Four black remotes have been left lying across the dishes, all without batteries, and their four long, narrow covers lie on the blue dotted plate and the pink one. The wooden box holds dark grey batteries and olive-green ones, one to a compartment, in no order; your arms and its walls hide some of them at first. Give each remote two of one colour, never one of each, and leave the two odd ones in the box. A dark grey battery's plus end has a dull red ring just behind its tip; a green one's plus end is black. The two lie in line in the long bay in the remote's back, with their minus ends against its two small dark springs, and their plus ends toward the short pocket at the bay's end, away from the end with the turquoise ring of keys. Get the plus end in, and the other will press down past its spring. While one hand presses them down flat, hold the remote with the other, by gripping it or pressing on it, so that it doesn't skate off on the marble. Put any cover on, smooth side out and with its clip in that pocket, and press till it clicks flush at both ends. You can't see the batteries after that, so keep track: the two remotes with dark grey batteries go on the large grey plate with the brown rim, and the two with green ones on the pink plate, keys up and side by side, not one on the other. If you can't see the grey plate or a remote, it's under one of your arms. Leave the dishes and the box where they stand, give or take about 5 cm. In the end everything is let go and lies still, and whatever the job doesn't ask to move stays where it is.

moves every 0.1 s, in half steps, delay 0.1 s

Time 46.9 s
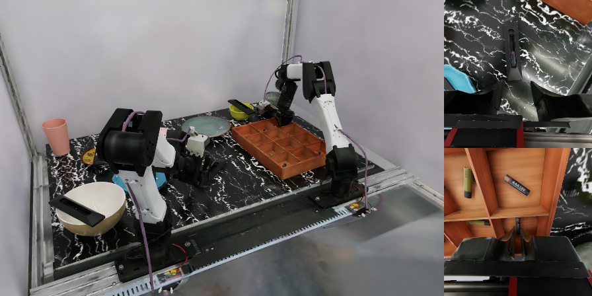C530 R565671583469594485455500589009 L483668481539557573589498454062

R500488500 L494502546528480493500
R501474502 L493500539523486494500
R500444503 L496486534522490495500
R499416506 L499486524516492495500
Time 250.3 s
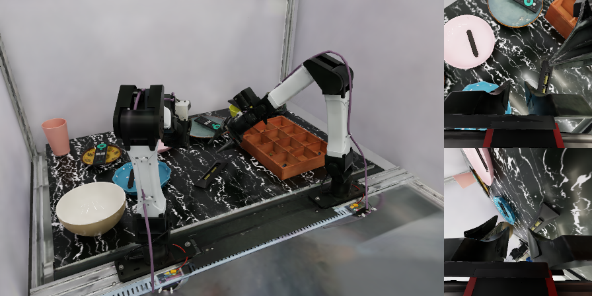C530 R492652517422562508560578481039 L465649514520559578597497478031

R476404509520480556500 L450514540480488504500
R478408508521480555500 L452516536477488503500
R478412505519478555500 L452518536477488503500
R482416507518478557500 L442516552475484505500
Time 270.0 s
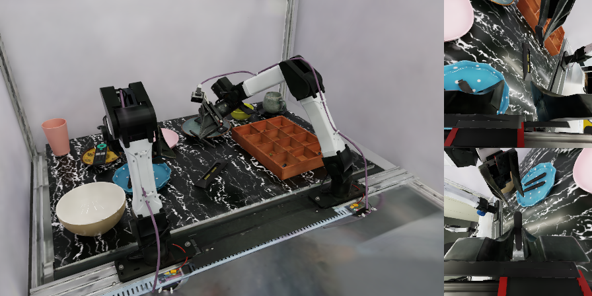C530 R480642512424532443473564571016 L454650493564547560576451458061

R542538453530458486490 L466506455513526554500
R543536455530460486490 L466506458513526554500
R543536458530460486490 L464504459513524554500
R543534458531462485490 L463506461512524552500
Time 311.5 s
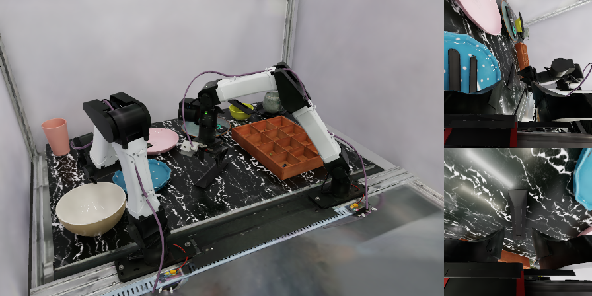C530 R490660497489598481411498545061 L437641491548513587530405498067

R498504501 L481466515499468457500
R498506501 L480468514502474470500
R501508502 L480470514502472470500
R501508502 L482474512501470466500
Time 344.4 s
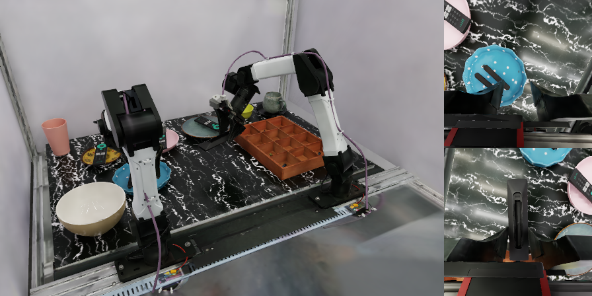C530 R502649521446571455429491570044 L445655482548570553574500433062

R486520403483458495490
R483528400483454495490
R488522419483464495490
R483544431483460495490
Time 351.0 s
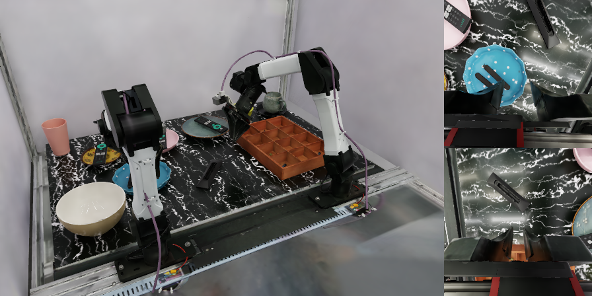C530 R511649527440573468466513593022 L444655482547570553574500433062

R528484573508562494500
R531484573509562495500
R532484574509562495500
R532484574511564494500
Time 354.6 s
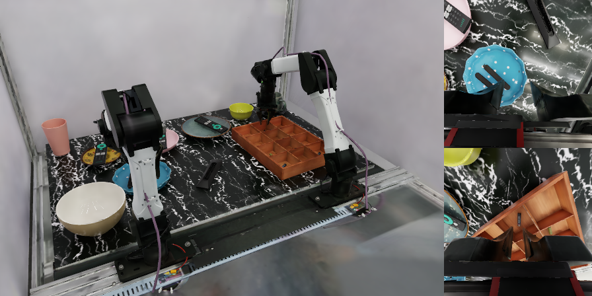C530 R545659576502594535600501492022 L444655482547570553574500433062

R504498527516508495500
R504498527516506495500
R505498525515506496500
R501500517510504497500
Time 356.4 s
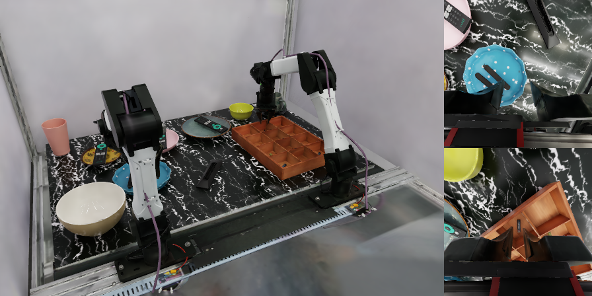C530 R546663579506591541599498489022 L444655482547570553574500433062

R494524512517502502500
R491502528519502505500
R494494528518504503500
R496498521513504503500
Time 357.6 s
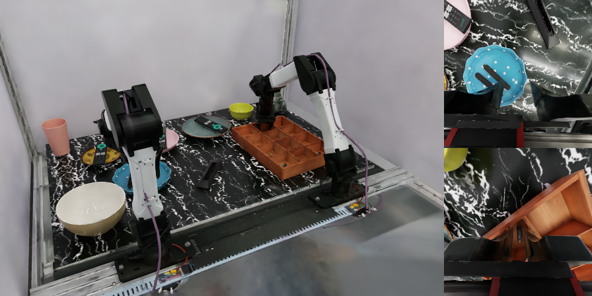C530 R546671579506589546599499488022 L444655482547570553574500433062

R504510502
R504510502
R504510502
R504510502
R503510500
R504510499
R503510497
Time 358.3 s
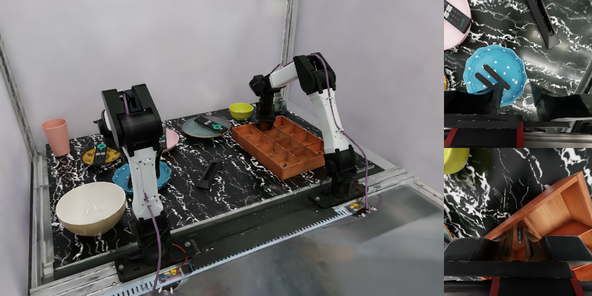C530 R546671580506588547599499488022 L444655482547570553574500433062

R503510495
R503510495
R503510495
R502510493
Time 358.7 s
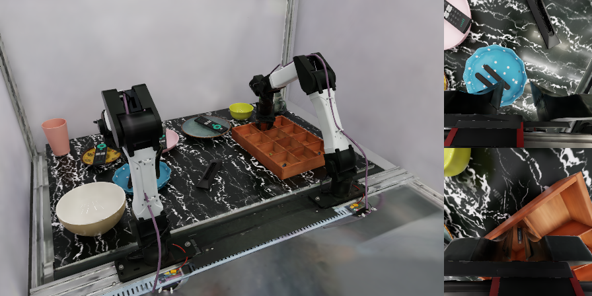C530 R546671580507588548599499488022 L444655482547570553574500433062

R502510493
R502504496
R500500500500500500500
R500500500500500500478
R500500500500500500478
R499500498498500501487
R499500498498500501491
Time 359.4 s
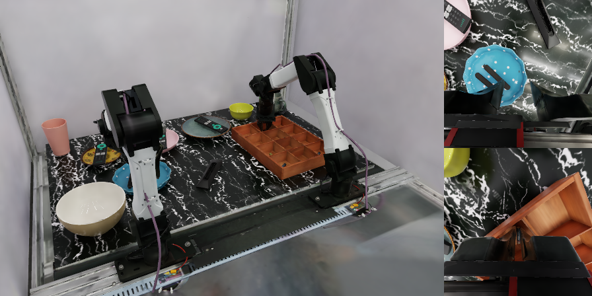C530 R546671581507587548599499487009 L444655482547570553574500433062

R499500498498500501491
R499500498498500501491
R497486500
R497472503
R495444504
R494414505
R492392509
R493382511505498503491
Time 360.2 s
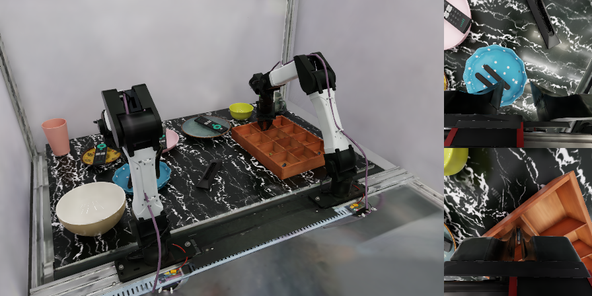C530 R546666580509588546599497487009 L444655482547570553574500433062

R486378480508500504491
R478370454511500501491
R465382431517502502491
R457398422523502502491
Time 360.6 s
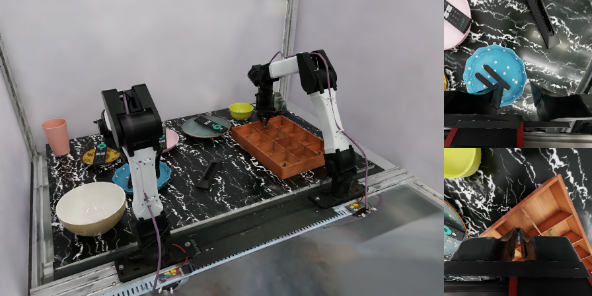C530 R543656576508588546599498487009 L444655482547570553574500433062

R465430415521506501491
R483456444516508497491
R483462454519510498491
R479460455522512498491
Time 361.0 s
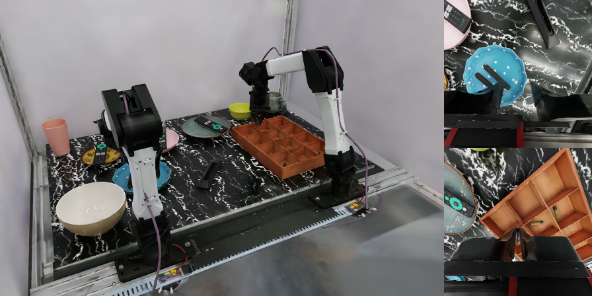C530 R537652563509587549599497488009 L444655482547570553574500433062

R474458436523510500491
R475448456524508504491
R476446458525508505491
R479450458525512503491
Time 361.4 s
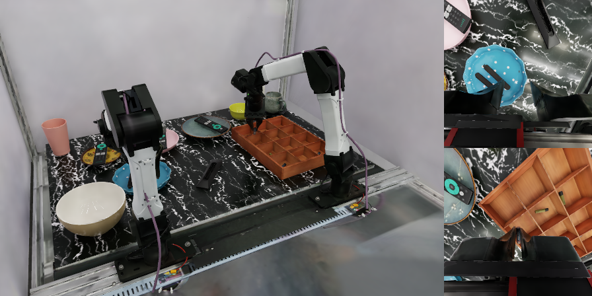C530 R532652552510585552599496487009 L444655482547570553574500433062

R475456443526512500491
R476456455523508502491
R482458450521510501491
R490458449521512501491
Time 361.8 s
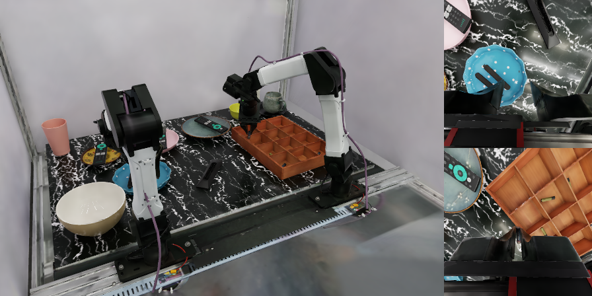C530 R526652542511581557599497486009 L444655482547570553574500433062

R485458437522512498491
R488460448520508499491
R488460448520510499491
R492460449520512499491
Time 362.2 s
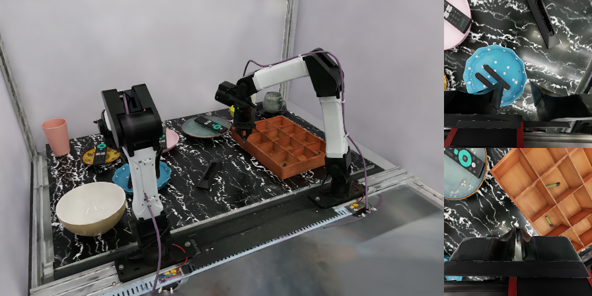C530 R520652531512578562599497483009 L444655482547570553574500433062

R488460438522512498491
R489460452519510498491
R485462453519510498491
R482462455522512498491
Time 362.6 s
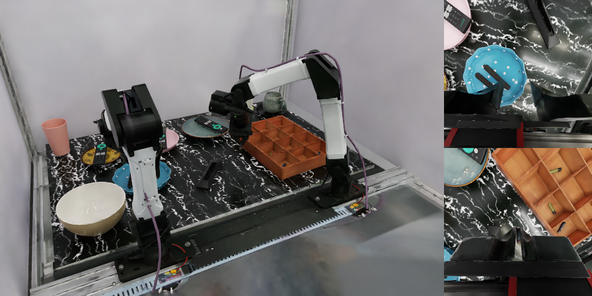C530 R517651520514575565598498481009 L444655482547570553574500433062

R472464443523512497491
R481468454519508498491
R482468455519508498491
R484466459520510496491
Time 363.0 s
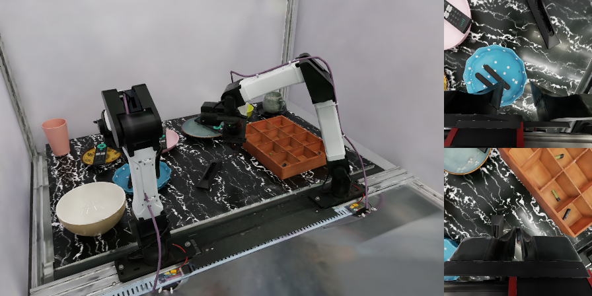C530 R512651511515572568598499480009 L444655482547570553574500433062

R473464445522510495491
R479466455519506495491
R470480473519506495491
R463488496521508494491
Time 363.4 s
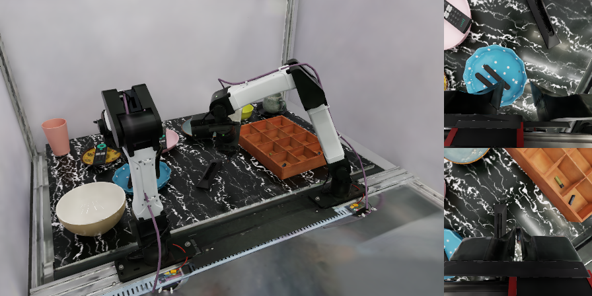C530 R505652501517568571597499477009 L444655482547570553574500433062

R443494503522508495491
R439504511522506492491
R446502516519502492491
R456492525518500493491
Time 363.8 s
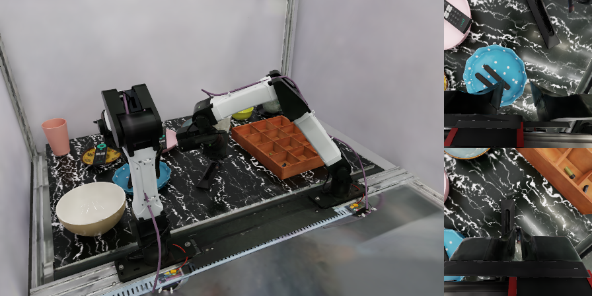C530 R494659501521565573596500472009 L444655482547570553574500433062

R467484529518500493491
R476478527518500493491
R489474524515500493491
R502478522512498493491
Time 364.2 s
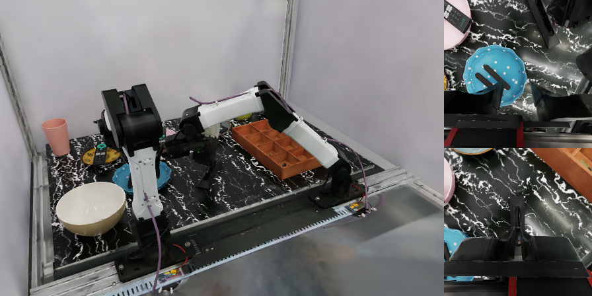C530 R488661502522562575596501472009 L444655482547570553574500433062

R509480518512498493491
R509484518511498494491
R508490516511498494491
R509492518509498492491
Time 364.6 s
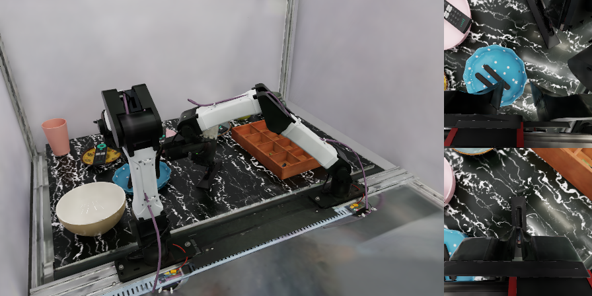C530 R489662502522562575596501471009 L444655482547570553574500433062

R507496518511496494491
R507498518509496495491
R507498518509496495491
R504490517509498495491
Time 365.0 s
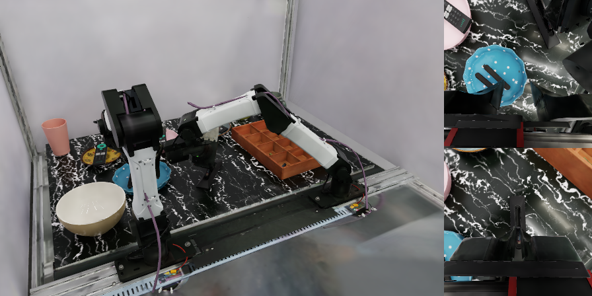C530 R489665502523561576596500471009 L444655482547570553574500433062

R503482516509496495491
R503480516509496495491
R503478516509496495491
R503478516509496495491
R503478516509496495491
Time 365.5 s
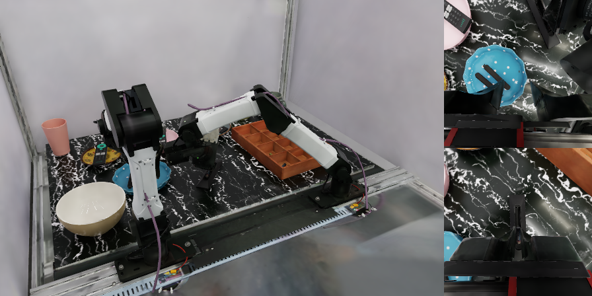C530 R489665503522561576596500472009 L444655482547570553574500433062

R503480513507496497491
R503482510506498495491
R505484506
R503488503
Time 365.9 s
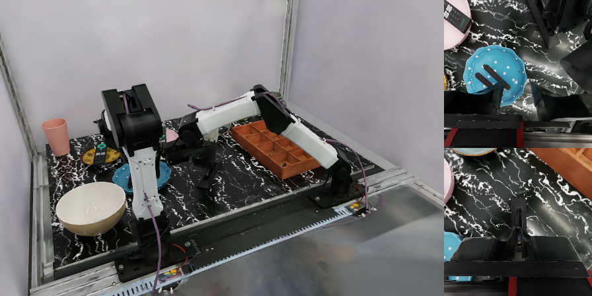C530 R489663504522558578596500473009 L444655482547570553574500433062

R501494502
hold
hold
hold
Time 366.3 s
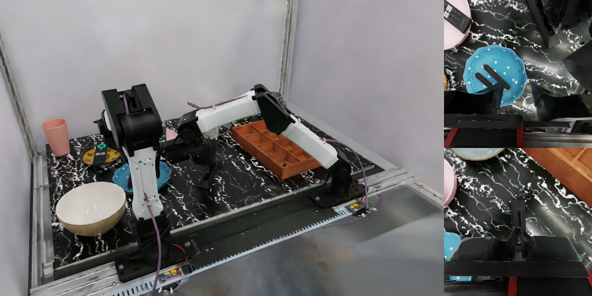C530 R490662504523557579596499473009 L444655482547570553574500433062

hold
hold
hold
hold
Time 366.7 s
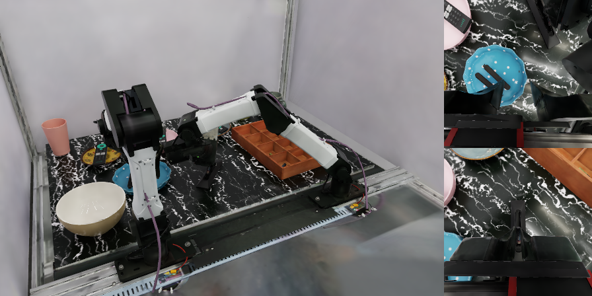C530 R490662504523557579596499473009 L444655482547570553574500433062

hold
R500504500
R502508499
R502514499
R502518499
R502524499
R502528499
R505526496
R503522495
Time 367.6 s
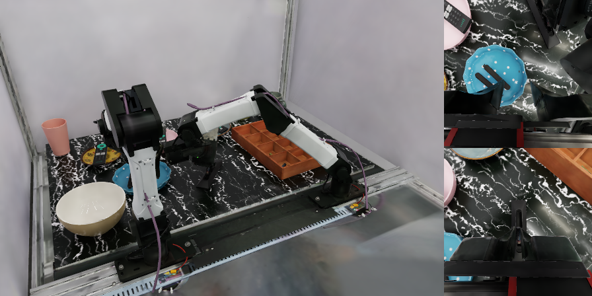C530 R489663504522557579596500473009 L444655482547570553574500433062

R504520489
R502518483
R500516484
R499512483
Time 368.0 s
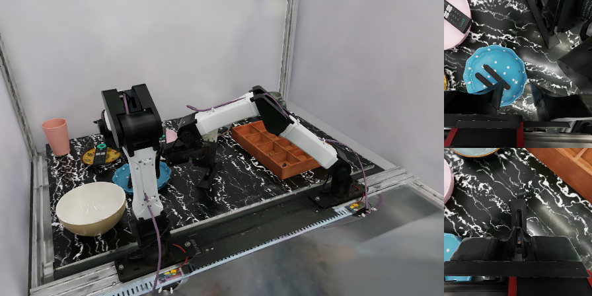C530 R489665504523557579596499473009 L444655482547570553574500433062

R497506477
R497502477
R497500477
R499502480
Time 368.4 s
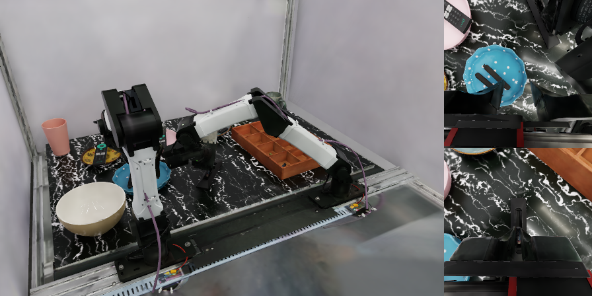C530 R489665503523557579596498473009 L444655482547570553574500433062

R499502483
R500502484
R500502484
R499504486
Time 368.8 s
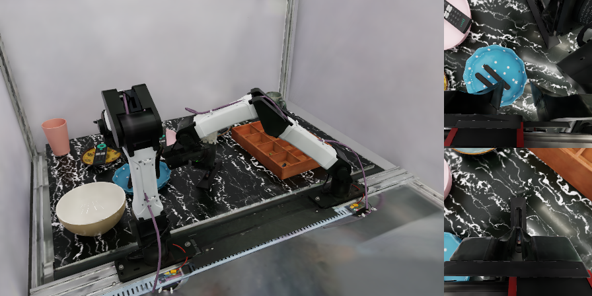C530 R489665503523557579596499473009 L444655482547570553574500433062

R500504490
R501504494
hold
hold
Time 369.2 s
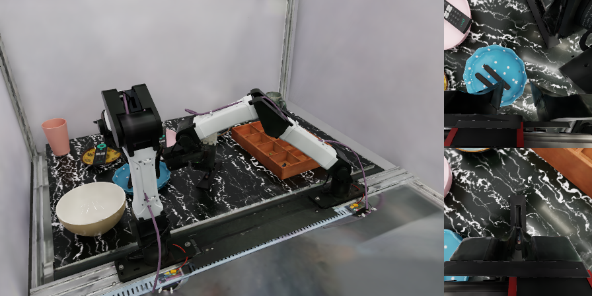C530 R489665501523557579596499473009 L444655482547570553574500433062

hold
hold
hold
R501498502
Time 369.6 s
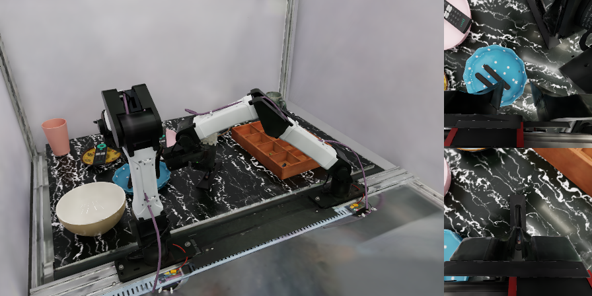C530 R489666501523558578596499472009 L444655482547570553574500433062

R501494502
R500494500500500500514
R500494500500500500511
R500494500500500500510
R498496501
R498496501
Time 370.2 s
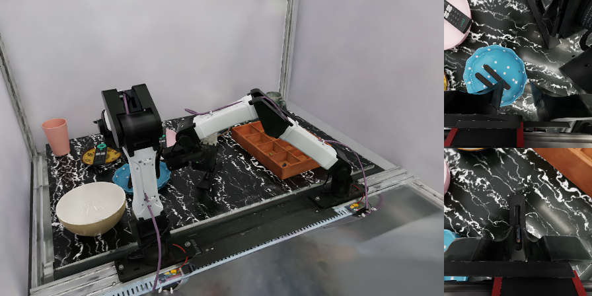C530 R489665501523558578596499472020 L444655482547570553574500433062

R498496501
R496478501501500504500
R493462501500498510500
R488438502501498517500
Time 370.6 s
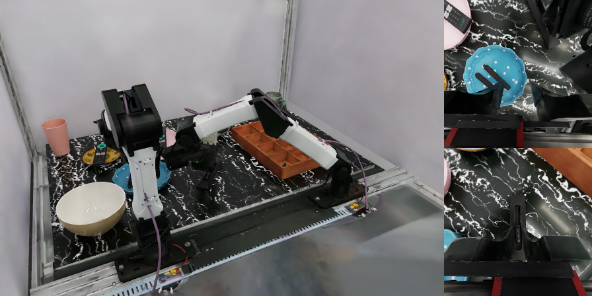C530 R489665501523558578596499472020 L444655482547570553574500433062

R486416501500498523500
R491394515486498527500
R497382528469496528500
R528406534469498522500
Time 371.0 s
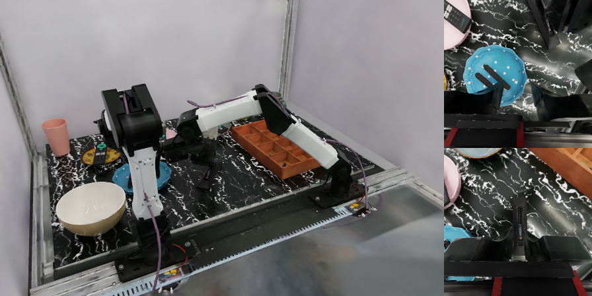C530 R488653502517565574596507472020 L444655482547570553574500433062

R558440540476500515500
R579478531482500507500
R577496522487500506500
R570496520488500510500
